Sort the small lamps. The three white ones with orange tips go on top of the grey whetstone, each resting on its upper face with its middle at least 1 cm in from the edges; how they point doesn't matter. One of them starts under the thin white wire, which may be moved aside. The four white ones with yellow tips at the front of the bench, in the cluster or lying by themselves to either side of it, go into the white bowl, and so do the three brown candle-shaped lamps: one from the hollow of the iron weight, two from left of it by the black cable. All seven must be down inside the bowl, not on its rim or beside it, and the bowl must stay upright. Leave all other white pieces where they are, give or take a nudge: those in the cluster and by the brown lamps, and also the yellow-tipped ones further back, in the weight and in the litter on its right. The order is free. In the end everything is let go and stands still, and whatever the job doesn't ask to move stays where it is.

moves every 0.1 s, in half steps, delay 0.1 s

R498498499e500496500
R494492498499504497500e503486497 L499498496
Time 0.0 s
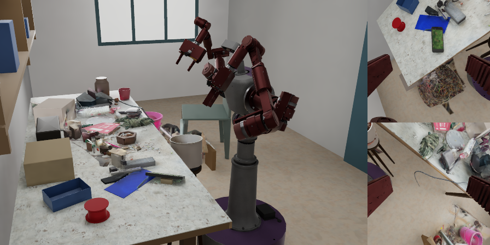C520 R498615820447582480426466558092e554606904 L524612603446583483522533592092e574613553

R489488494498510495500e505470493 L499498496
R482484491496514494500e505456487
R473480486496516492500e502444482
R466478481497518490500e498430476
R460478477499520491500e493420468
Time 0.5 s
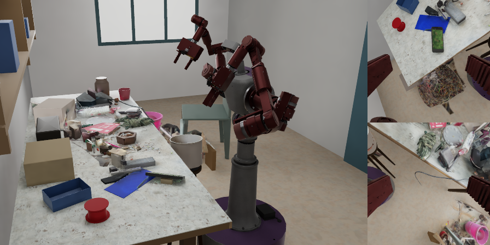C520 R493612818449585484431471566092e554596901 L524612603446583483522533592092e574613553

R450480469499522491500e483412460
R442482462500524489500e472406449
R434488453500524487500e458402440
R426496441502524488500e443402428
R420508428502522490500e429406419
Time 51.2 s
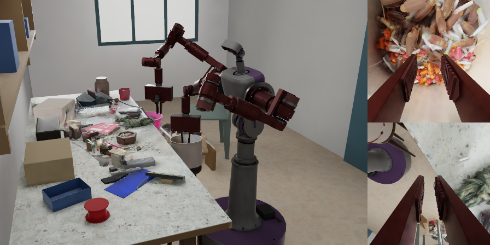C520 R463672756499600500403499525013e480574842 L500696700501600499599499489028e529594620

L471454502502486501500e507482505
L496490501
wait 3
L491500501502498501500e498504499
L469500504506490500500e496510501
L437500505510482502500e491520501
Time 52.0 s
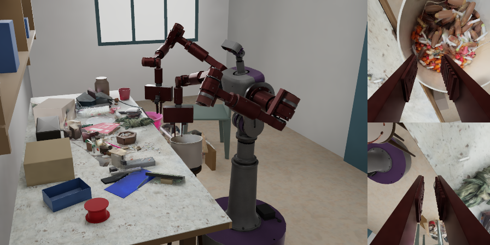C520 R463672756499600500403499525013e480574842 L492687701500600501600500502028e531590621

L406500502514472503500e487530500
L382502496518464504500e485538499
L366502483519460505500e484544498
L355506466519456505500e484548498
L351510448519454507500e484552498
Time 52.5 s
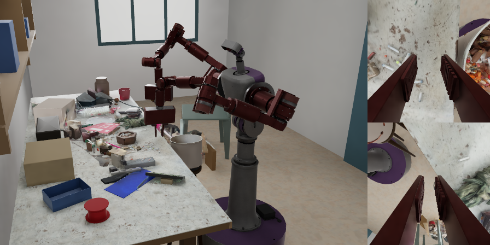C520 R463672756499600500403499525013e480574842 L462686699494599515595501531028e527599621

L353512431518454509500e486552497
L364516418516454508500e488550498
L378518409514458507500e489548500
L397516409512462507500e491542501
L419514419508468507500e494536500
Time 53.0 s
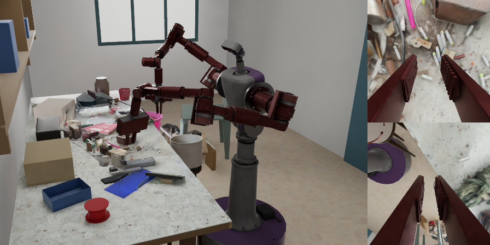C520 R463672756499600500403499525013e480574842 L426689679478594524574500567028e524611621

L444512437504478506500e496528501
L469510461503486503500e497516501
L488504485e499506502
hold
hold
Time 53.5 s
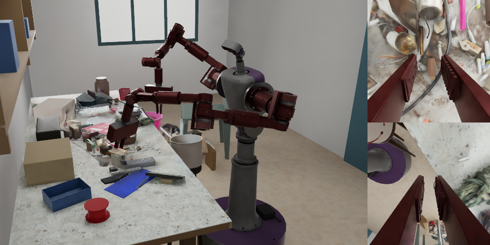C520 R463672756499600500403499525013e480574842 L415691668471593524564500577028e523616621

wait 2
L497510503500500500493
L496518505500500500493
L495522507
L494520506
L494514504
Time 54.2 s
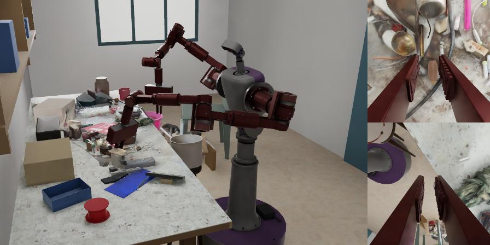C520 R463672756499600500403499525013e480574842 L414694668471593524563500577023e523618622

L497510503
L497510503
L499510504
L499508502
L497504501500500500486
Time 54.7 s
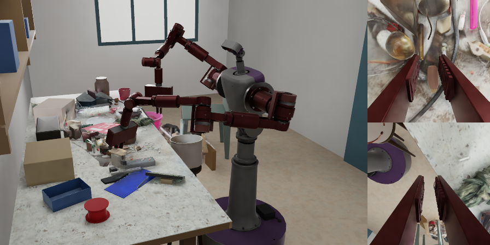C520 R463672756499600500403499525013e480574842 L413697669471593524563500577023e522621625

L499502502500502500486
hold
hold
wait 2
L500490500
L500480500
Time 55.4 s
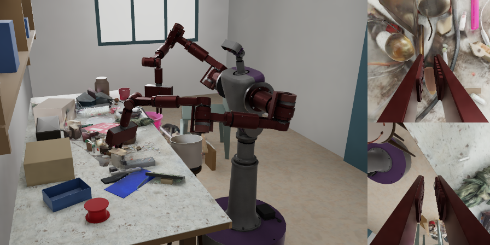C520 R463672756499600500403499525013e480574842 L413697669471593524564500577011e522621625

L500474500
L498474499
L498476499
L500476500
L500484500
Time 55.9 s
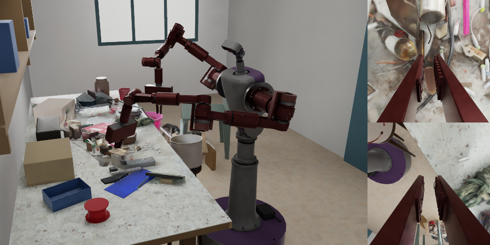C520 R463672756499600500403499525013e480574842 L413692669471593524564500577011e522619626

L500494500
hold
hold
L506498506e499498504
L522496527499504496500e501490503
L545492552499508491500e502480505
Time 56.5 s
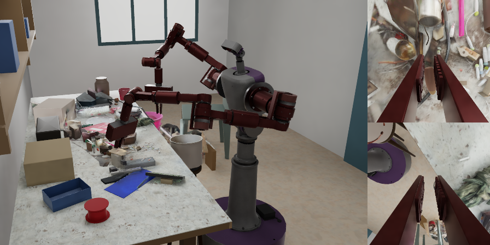C520 R463672756499600500403499525013e480574842 L414690671472593524564500577011e522617625

L570490572498512489500e505468498
L593488583494516487500e507458492
L612486585492516486500e511452493
L628486581488518487500e512448490
L643488569486520486500e516446491
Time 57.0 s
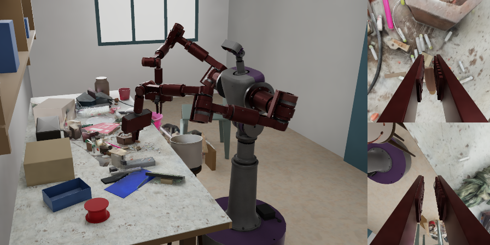C520 R463672756499600500403499525013e480574842 L438688691486596522573495569011e524608625

L650492555483520488500e516446491
L649494535483518489500e518448492
L640496519482516491500e518450492
L626498505481514495500e517456494
L606500496484512496500e515464495
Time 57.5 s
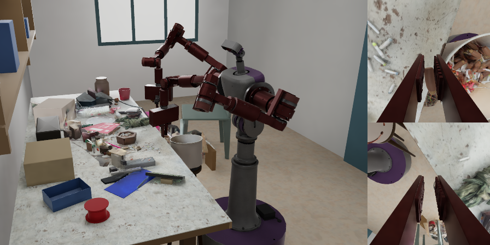C520 R463672756499600500403499525013e480574842 L476687701499600508582497557011e528595623

L577498492488508498500e513474494
L543498492492504499500e507484498
L516500497e503492499
hold
hold
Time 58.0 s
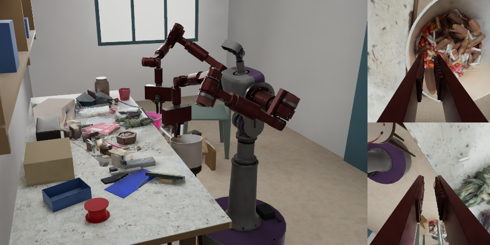C520 R463672756499600500403499525013e480574842 L491687700501600500585500553011e530591622

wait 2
L529540519500510500500e493514508
L598614553500528500500e478542526
L623626560501532498500e476548532
L569562532501516498500e487526519
L515512505
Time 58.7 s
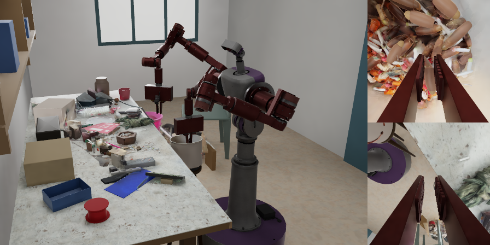C520 R463672756499600500403499525013e480574842 L508705709501600500592499539011e527596626

hold
hold
hold
hold
L500500500500500500509
L500500500500500500509
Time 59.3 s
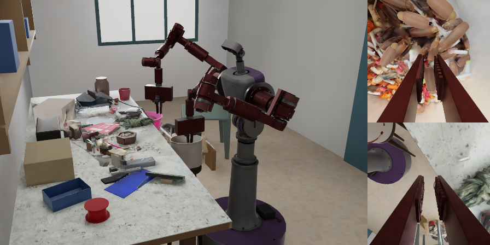C520 R463672756499600500403499525013e480574842 L509706709501600500592499538014e527597627

hold
hold
hold
hold
hold
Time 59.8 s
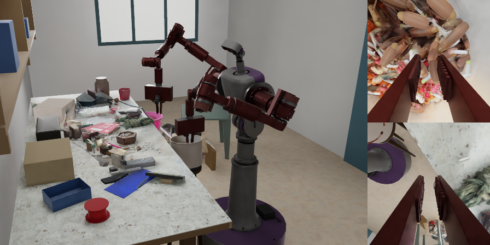C520 R463672756499600500403499525013e480574842 L509706709501600500592499538020e527596626

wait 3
L469474491499486502500e503490497
L407414468497454501500e514466490
L375362452500434500500e523450485
L406376461502446501500e520456486
L463442484502478501500e511480493
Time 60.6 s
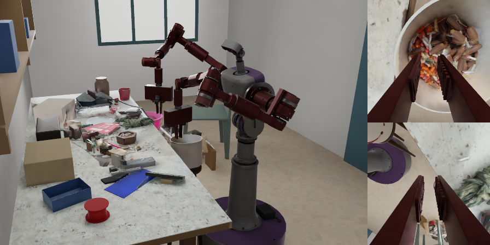C520 R463672756499600500403499525013e480574842 L490687702500600499575500567020e530591625

L494488498
hold
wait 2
L482508498503496503500e498506493
L433524491512486515500e494520475
L381540476520474526500e493536455
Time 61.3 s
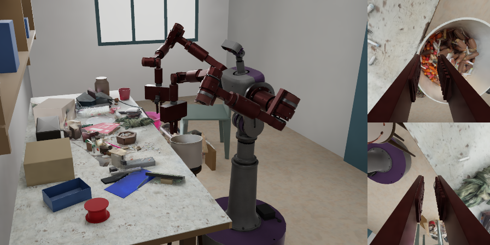C520 R463672756499600500403499525013e480574842 L484684701497600502569500572020e531590622

L354548464524470532500e493546444
L358548457524472532500e495550443
L388542457520480526500e497546450
L431528468513488517500e500532466
L473512486504494506500e500514487
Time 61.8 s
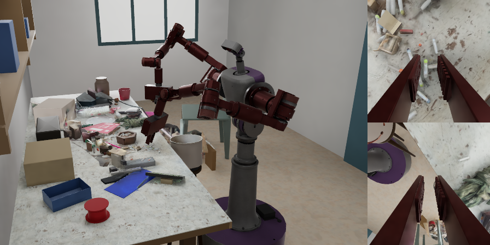C520 R463672756499600500403499525013e480574842 L451694692469593518551501586020e529600610

L497504497
L500500500
hold
hold
L500506506500500500493
L500512511500500500493
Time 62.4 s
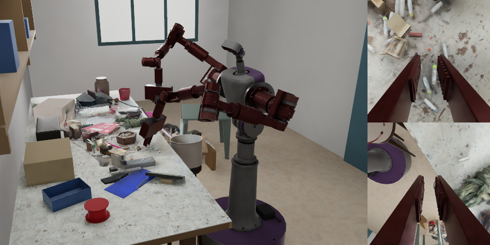C520 R463672756499600500403499525013e480574842 L449695691467593518549500587018e529602609

L501512509
L499510504
L497508501
L501504498
L503502497
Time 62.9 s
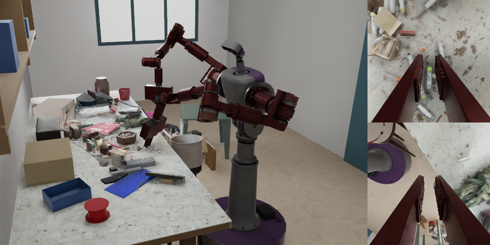C520 R463672756499600500403499525013e480574842 L450698693468593518549500587014e529603610

L503502497
L503502497
L501502498
L498504499
L498504499500500500492
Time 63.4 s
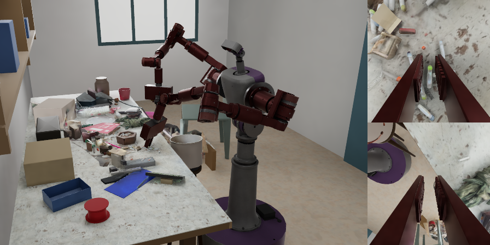C520 R463672756499600500403499525013e480574842 L450698692468593518549500587014e529603610

L500502500500500500492
L500500500
hold
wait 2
L500488500
L500476500
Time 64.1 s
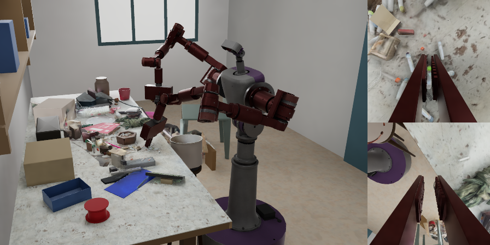C520 R463672756499600500403499525013e480574842 L450698693467593519550500587005e529602610

L500474500
L500474500
L500484500
L498494499
hold
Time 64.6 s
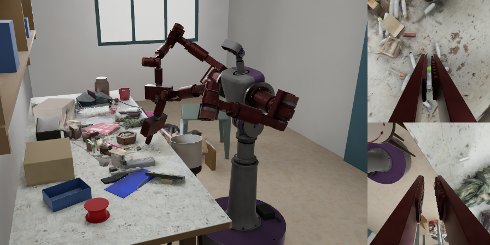C520 R463672756499600500403499525013e480574842 L451694693468593518550500587005e529600610

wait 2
L520494509500498494500e500492506
L574482529495490479500e501474528
L637468545488484464500e502456552
L676458549482484457500e506448564
L668458536478486462500e507452562
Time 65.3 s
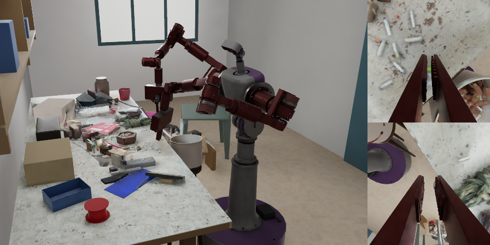C520 R463672756499600500403499525013e480574842 L470689698485598510541497591005e530595616

L615470518482492474500e505468544
L547488506491498490500e503488520
L508498503
hold
hold
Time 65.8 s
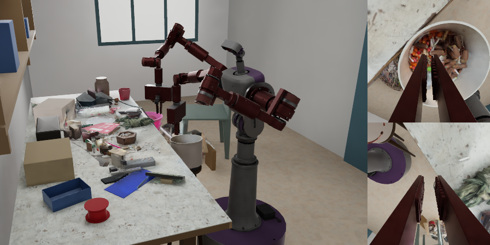C520 R463672756499600500403499525013e480574842 L491684702500600500536500593005e531589623

hold
L507514498500502500500e498506493
L530548494500508500500e495516485
L558582491499514502500e491526478
L580596491500518500500e490534475
L583586494501518498500e490532479
L559556496501512498500e494522487
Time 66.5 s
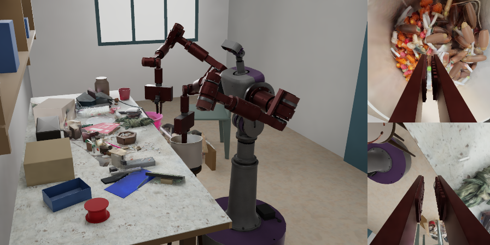C520 R463672756499600500403499525013e480574842 L503700700499600499546501589005e529594620

L524522498e498510495
L504504499
hold
hold
hold
L500500500500500500515
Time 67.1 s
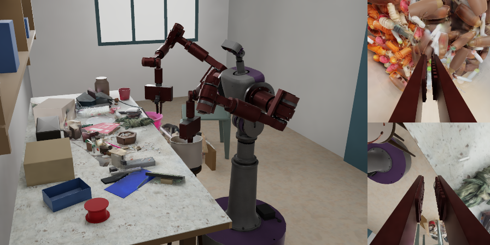C520 R463672756499600500403499525013e480574842 L509705700500600499550501587005e529596618

L500500500500500500515
L500500500500500500506
hold
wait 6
L473474499500486500500e504490501
L418412496497456501500e512466513
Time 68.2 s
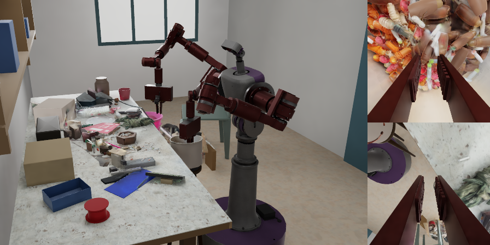C520 R463672756499600500403499525013e480574842 L508705700500600499548500588019e529595619

L392362499499438502500e518446521
L422378504504452501500e517454517
L469444504503480499500e508478507
L494488500
hold
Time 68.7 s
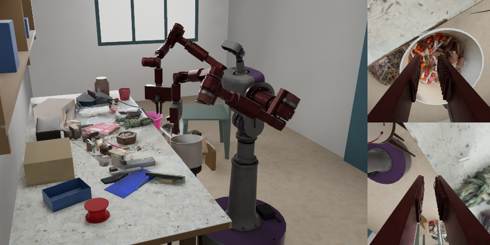C520 R463672756499600500403499525013e480574842 L490682700500600500514500599019e532588621

hold
hold
L481508493500496506500e499502497
L434526476499488521500e498510489
L387542455498482533500e495520479
L362548441500480540500e493526472
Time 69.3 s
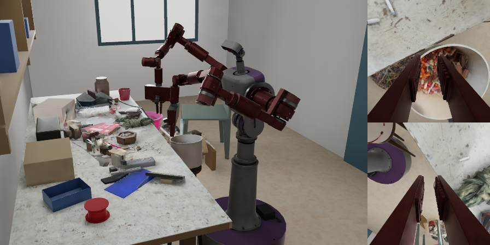C520 R463672756499600500403499525013e480574842 L481686696490599499508502600019e531589620

L368546441502484541500e494528470
L396538452503490533500e495524473
L439524469503494520500e498516482
L478510490502498507500e498506493
L496502499
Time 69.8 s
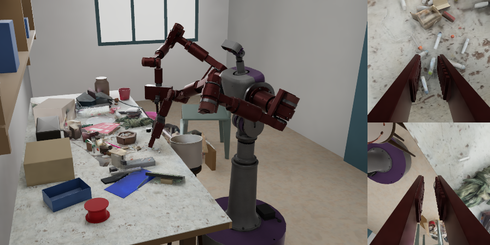C520 R463672756499600500403499525013e480574842 L455695685463593498496500600019e530594614

hold
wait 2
L497506501
L494514504
L497510503
L497508501
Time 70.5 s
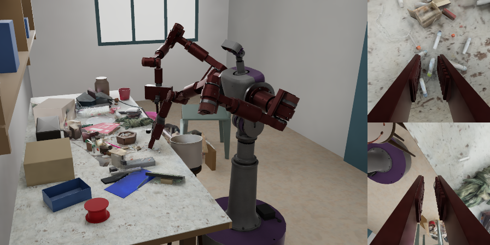C520 R463672756499600500403499525013e480574842 L455696685463593499496500600019e530595615

L496508501
L497508501
L498506499
L498504499
L498504499
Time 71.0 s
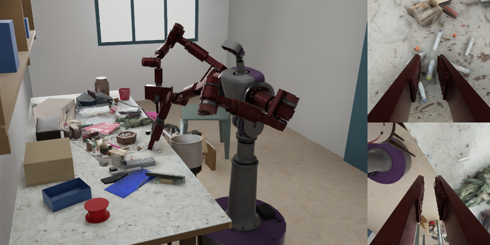C520 R463672756499600500403499525013e480574842 L454698685463593499496500600019e529596615

L498502499500500500486
L500500500500500500486
L498496499
L500496500
hold
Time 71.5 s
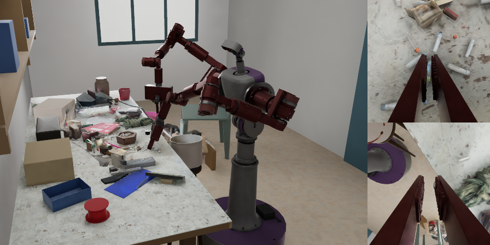C520 R463672756499600500403499525013e480574842 L454698685463593499496500600005e529596615

hold
L500488500500500500507
L500478500
L499474502
L500474500
L500484500
L498494499
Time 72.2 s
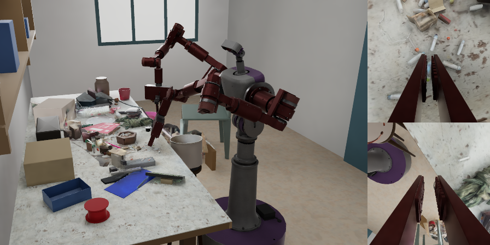C520 R463672756499600500403499525013e480574842 L454694686463593499497500600005e530594615

hold
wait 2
L513498505499498496500e501496503
L546490519501494485500e502490511
L589480537504492472500e502484518
L622472551504492461500e504480525
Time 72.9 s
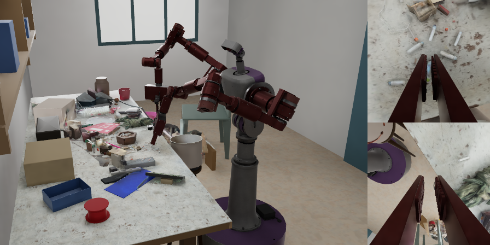C520 R463672756499600500403499525013e480574842 L461692688471596498493500600005e530593616

L633466557502494458500e502480529
L622464551503498463500e504484525
L580474531503500475500e503488514
L532488512501500492500e502496505
L506498502
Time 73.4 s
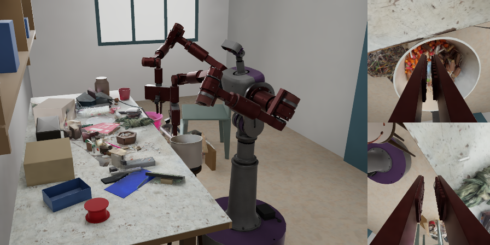C520 R463672756499600500403499525013e480574842 L488684699500600500490500600005e531589622

hold
hold
hold
L527548525498516499500e488518515
L589632571498544499500e472550543
L617646581501552498500e471558549
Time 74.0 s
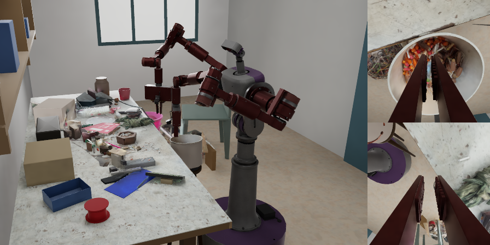C520 R463672756499600500403499525013e480574842 L492691703499600499499501600005e530591623

L568572542501528498500e487530525
L514514507
hold
hold
hold
L500500500500500500515
